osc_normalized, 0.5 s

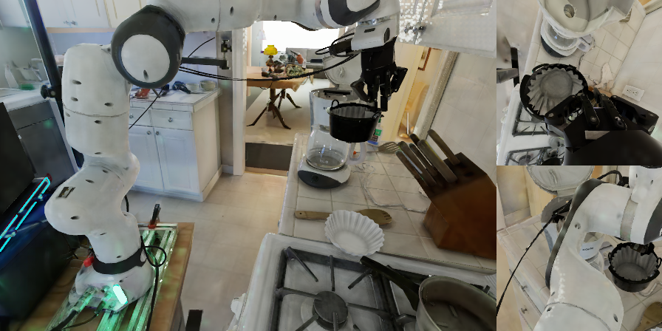R 683 164 316, 30 7 -95, 94 13 30, 23. Camera 330 -486 492, 1 88 -48, 100 -1 1

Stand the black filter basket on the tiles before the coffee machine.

[0.035, -0.022, -0.379, 0.005, 0.087, -0.065, 0.99]
